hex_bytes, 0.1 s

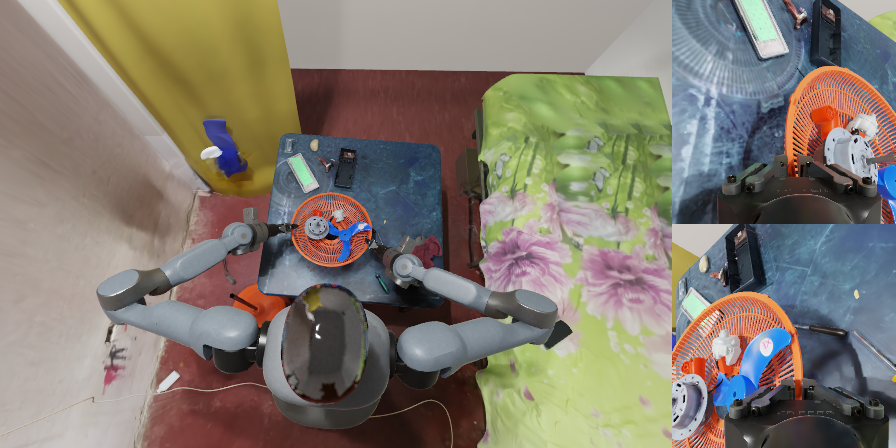R 136 1268 360, -37 76 53, 76 57 -30, 8. L -148 1268 419, 55 75 37, 82 -57 -7, 11. Camera 1380, 1 95 32, 100 -1 0

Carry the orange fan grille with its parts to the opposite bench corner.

7437CF831800800800FFF79F75E7AF800800800FFF
